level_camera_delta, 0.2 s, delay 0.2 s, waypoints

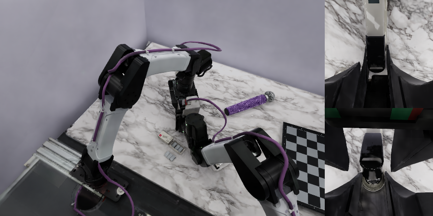R 82 709 509, -16 23 96, 99 -1 17, 37. L 78 661 519, -4 98 18, 99 1 15, 50. Camera 726, 0 79 61, 100 1 0

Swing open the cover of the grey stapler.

R500500500500500500463 L504510504498501498501
